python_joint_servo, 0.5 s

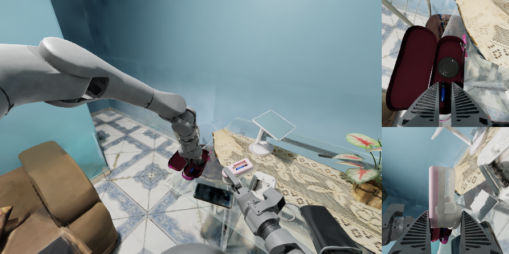R joints -40 -67 -107 -134 110 73 -1, 335 -145 99, 95 22 -21, -10 -42 -90, 73. L joints -32 14 130 -80 -150 25 34, 470 1 49, 35 -12 -93, -30 -95 1, 26. Base. Camera -119 24 604, 87 -1 -50, -1 -100 1
right.servo_j([-0.699, -1.174, -1.875, -2.347, 1.916, 1.282, -0.025])
right.gripper.move(0.073)
left.servo_j([-0.566, 0.253, 2.265, -1.404, -2.618, 0.429, 0.599])
left.gripper.move(0.026)
base.move(0.000, 0.000, 0.000)

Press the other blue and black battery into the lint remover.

right.gripper.move(0.040)
left.servo_j([-0.563, 0.256, 2.262, -1.407, -2.612, 0.429, 0.605])
left.gripper.move(0.027)
